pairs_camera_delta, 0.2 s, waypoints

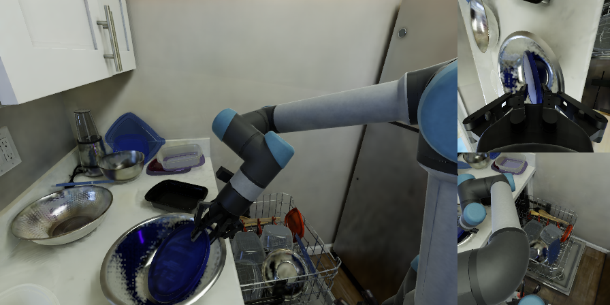R -63 207 543, -61 77 20, 77 50 39, 30. Camera 534, 1 -91 -41

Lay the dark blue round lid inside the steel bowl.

position x=+40 y=-27 z=+21 rotation rx=+1.3 ry=+2.1 rz=-5.5 grip=+8
